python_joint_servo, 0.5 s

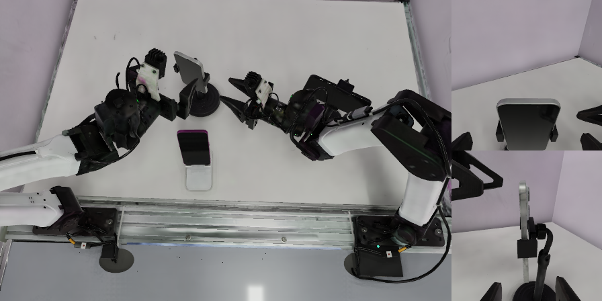R joints 52 112 46 67 -11 -4, 287 26 190, 44 90 1, 90 -44 7, 45. L joints -54 66 33 23 -27 -3, 281 143 265, 88 -45 -15, -46 -89 -3, 94. Camera -143 17 886, 37 2 -93, 3 -100 -1
right.servo_j([0.911, 1.958, 0.801, 1.178, -0.197, -0.068])
right.gripper.move(0.045)
left.servo_j([-0.943, 1.153, 0.583, 0.394, -0.470, -0.058])
left.gripper.move(0.094)

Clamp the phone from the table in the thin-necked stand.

right.servo_j([0.911, 1.960, 0.802, 1.178, -0.197, -0.068])
right.gripper.move(0.046)
left.servo_j([-0.956, 1.138, 0.564, 0.346, -0.490, -0.080])
left.gripper.move(0.095)
